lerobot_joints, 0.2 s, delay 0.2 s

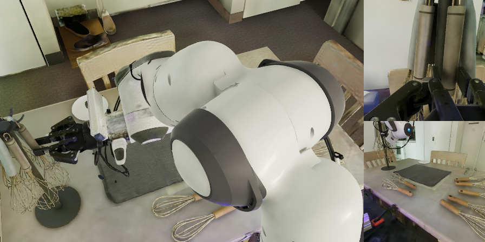R joints 11 14 3 -130 105 106 32, 520 360 309, 13 99 -5, 99 -13 0, 28. Camera -28 204 958, 59 -24 -77, -37 -93 0
{"j1.pos": 10.9, "j2.pos": 14.1, "j3.pos": 2.7, "j4.pos": -130.2, "j5.pos": 105.0, "j6.pos": 105.5, "j7.pos": 32.3, "grip.pos": 32}

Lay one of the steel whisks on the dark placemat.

{"j1.pos": 11.6, "j2.pos": 16.0, "j3.pos": 3.3, "j4.pos": -127.8, "j5.pos": 105.7, "j6.pos": 106.3, "j7.pos": 32.9, "grip.pos": 32}
